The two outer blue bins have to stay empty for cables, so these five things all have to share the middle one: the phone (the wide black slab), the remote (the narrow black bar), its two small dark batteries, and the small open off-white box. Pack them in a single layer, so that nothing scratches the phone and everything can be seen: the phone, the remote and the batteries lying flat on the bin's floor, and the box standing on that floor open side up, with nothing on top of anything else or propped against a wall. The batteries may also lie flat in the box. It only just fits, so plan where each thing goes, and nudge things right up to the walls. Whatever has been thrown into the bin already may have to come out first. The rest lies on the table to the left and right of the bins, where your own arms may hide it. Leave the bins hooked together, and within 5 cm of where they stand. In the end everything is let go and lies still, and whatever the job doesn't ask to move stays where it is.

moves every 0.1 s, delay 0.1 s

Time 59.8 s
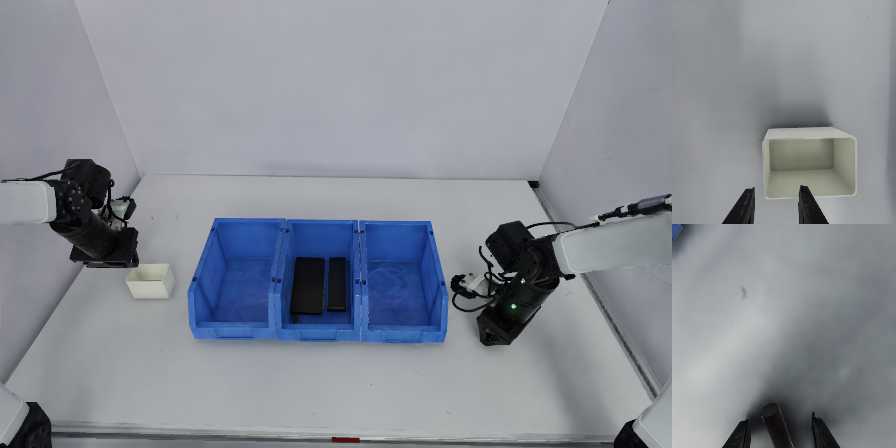C541 R574669362489599511573500569037 L398648390501592539600500498028

L495493507
L497496505
L499498502
hold
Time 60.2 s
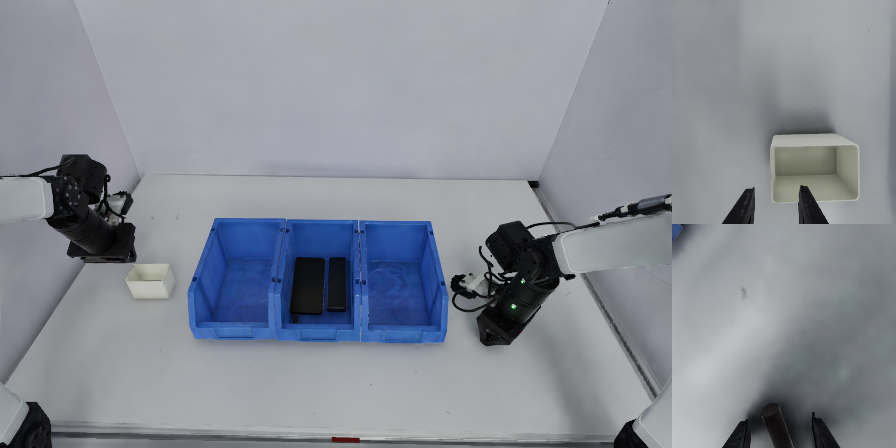C541 R574669362490599511573500569037 L397647392501592540600500499028

hold
hold
R500500500500500499462
R500500500500500499462
R500500500500500499479
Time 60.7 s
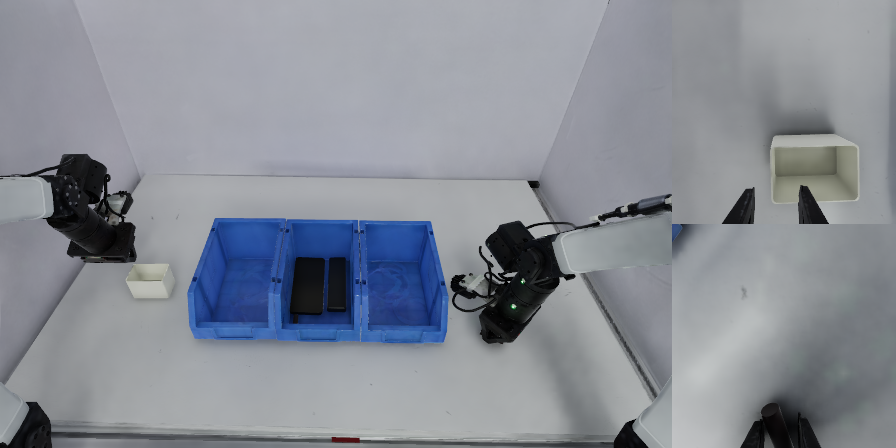C541 R574669362490599511573500569015 L397647392501592540600500499028

R501500500500500499491
R501500500500500499491
R501500500500500499491
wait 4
R502488500500502501491
R503477500
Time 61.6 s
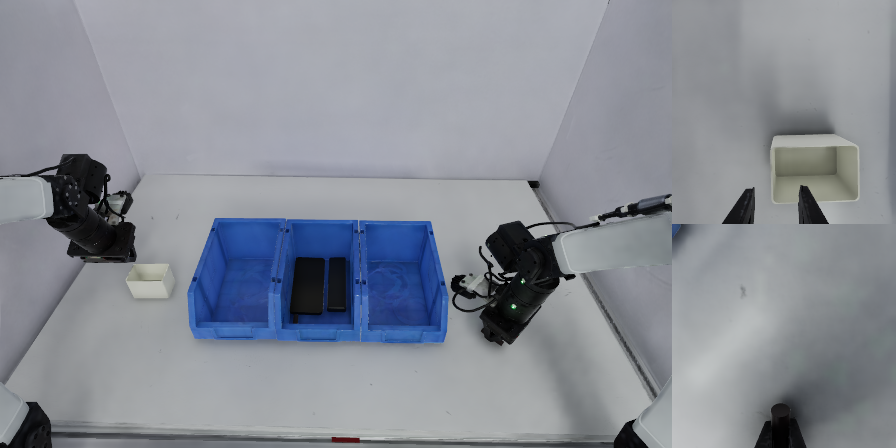C541 R574669362490599510573500569009 L397647392501592540600500499028

R505455500499504502491
R506434504501506503491
R508418507502507504491
R509414501500508505491
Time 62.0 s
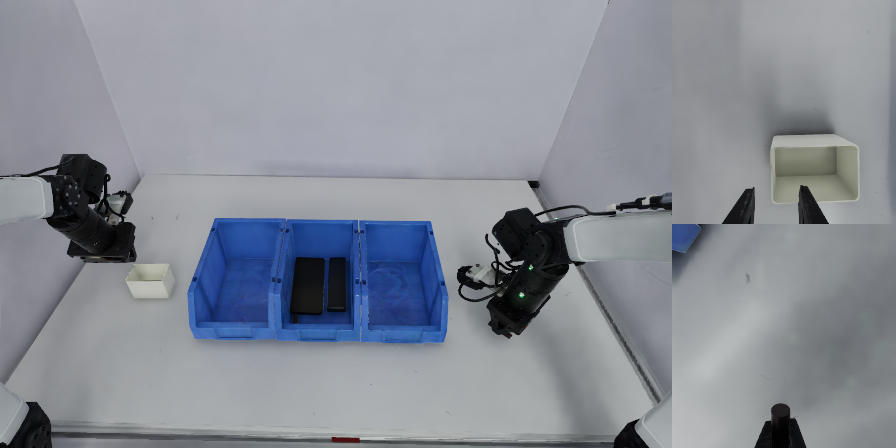C541 R576659362491599510574501567009 L397647392501592540600500499028

R491428494495511506491
R471443490492513507491
R455466489491514507491
R448482491491513508491
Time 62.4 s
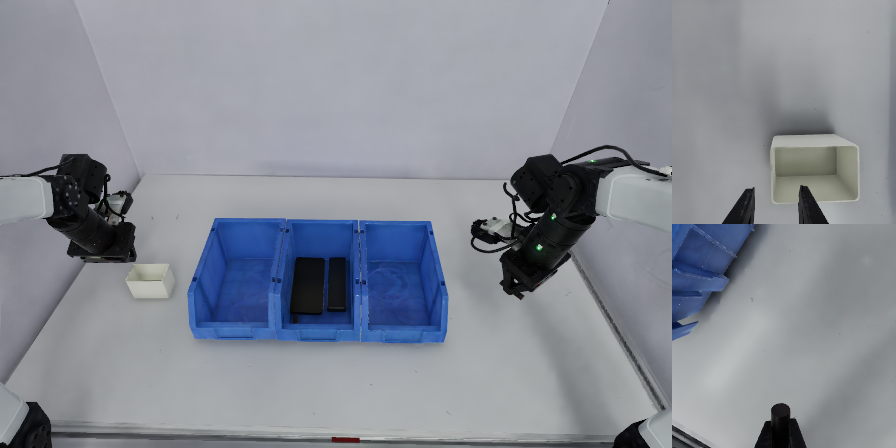C541 R573637365488599512580502560009 L397647392501592540600500499028

R449495494492514507491
R463497499494513506491
R460493503497513507491
R457491506498513507491
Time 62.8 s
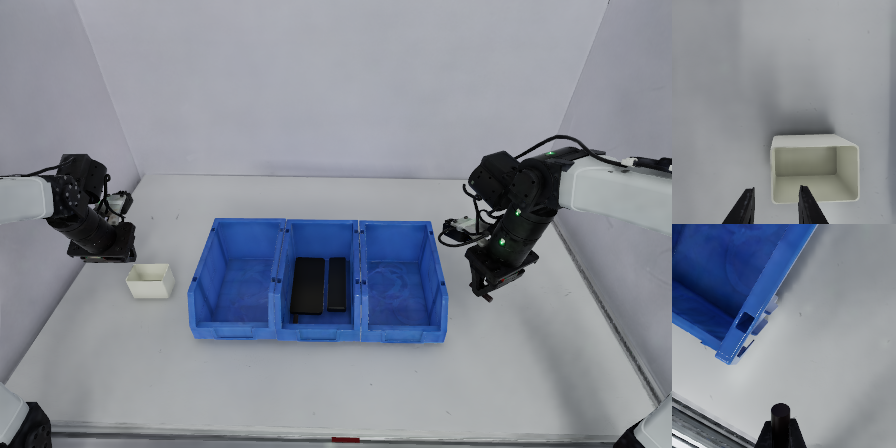C541 R560637362486599505585509552009 L397647392501592540600500499028

R450491507498513508491
R456492505499511507491
R457492506499512508491
R455491508499512508491
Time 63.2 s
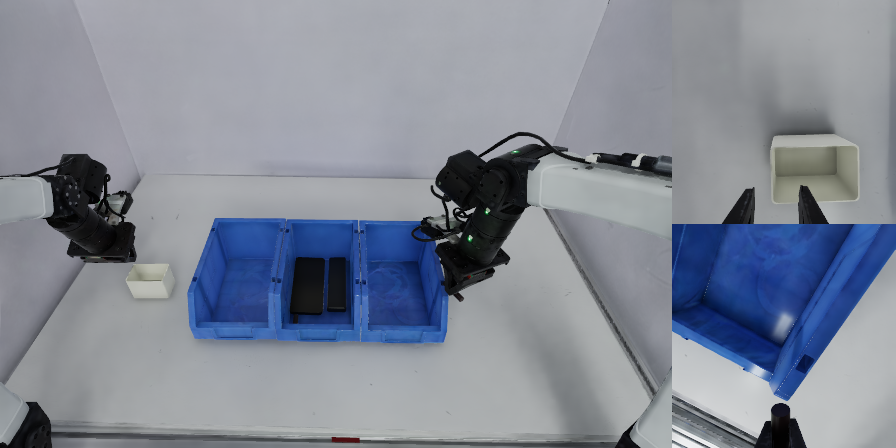C541 R549637362484599503589513544009 L397647392501592540600500499028

R447490510499513509491
R454491508500510508491
R455492507499511508491
R453490508499512508491
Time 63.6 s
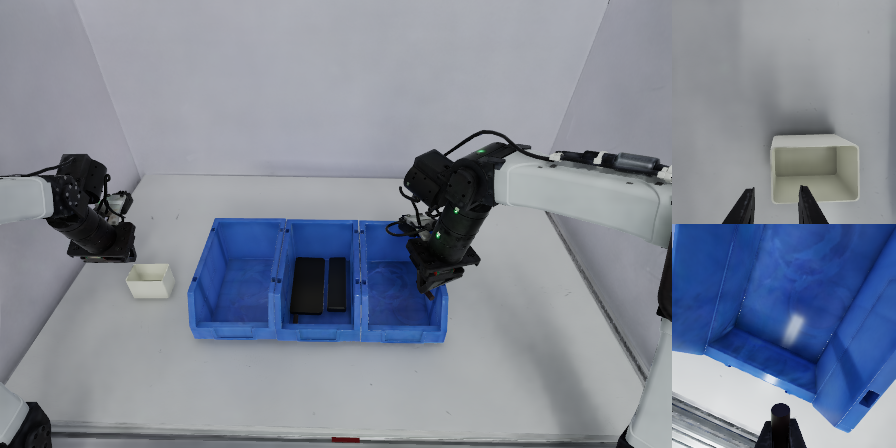C541 R537637363482598503592516535009 L397647392501592540600500499028

R446489510499512509491
R455491506499510508491
R456492504498510508491
R455491505498511508491
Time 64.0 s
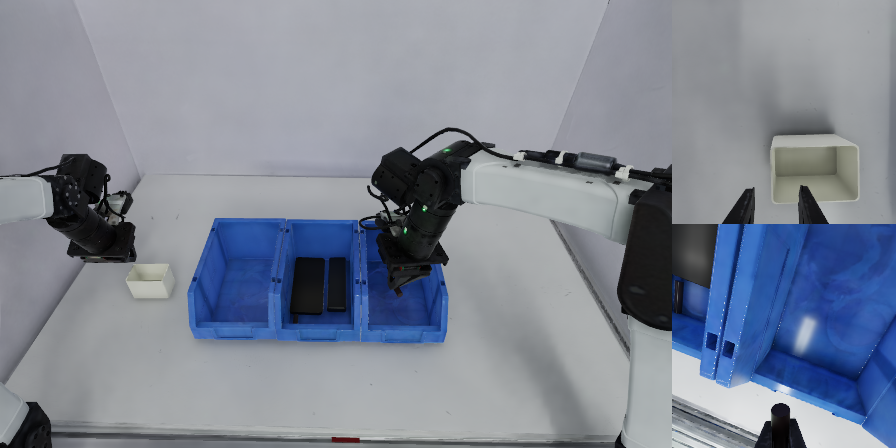C541 R524637365479598503594519527009 L397647392501592540600500499028

R447490507498512509491
R456492503498509507491
R457493501497510507491
R458491501497510506491
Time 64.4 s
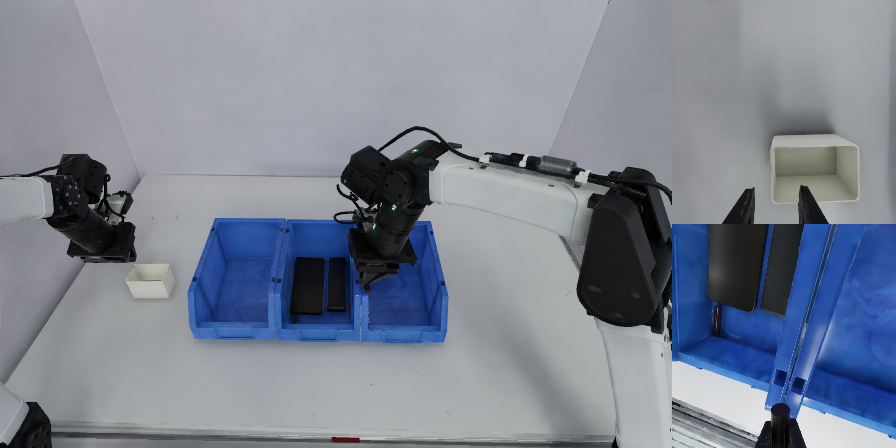C541 R512637367475597504595524518009 L397647392501592540600500499028

R454489503497511507491
R464491500497508506491
R471493498497507505491
R476493499497507504491
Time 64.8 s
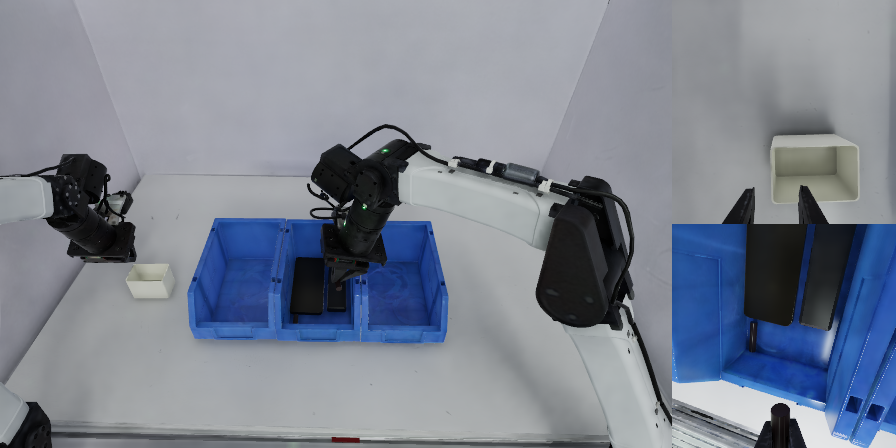C541 R500637368472596505596528510009 L397647392501592540600500499028

R474491501498507505491
R475492500498505505491
R481493497498504504491
R484493498498503503491
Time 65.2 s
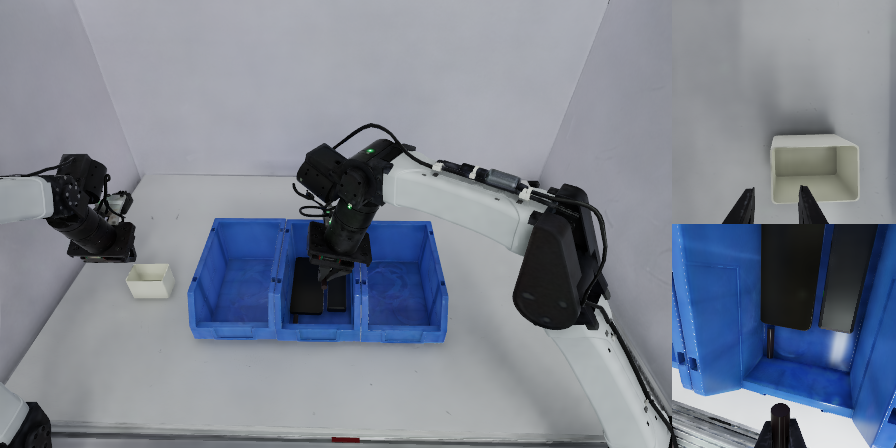C541 R494637369470595505595529504009 L397647392501592540600500499028

R485492498498503504491
R484492498499503504491
R484493497499502504491
R483493497499502504491
